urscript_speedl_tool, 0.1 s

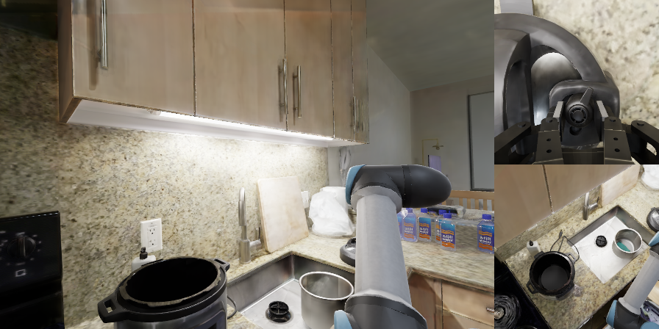R 595 362 1057, 0 100 0, 89 0 46, 28. Camera 599, 0 0 100, 100 2 0

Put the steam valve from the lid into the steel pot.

speedl(in_tool([-0.002, 0.005, -0.018, 0.07, 0.03, 0.00]), a=5)
rq_move(255)
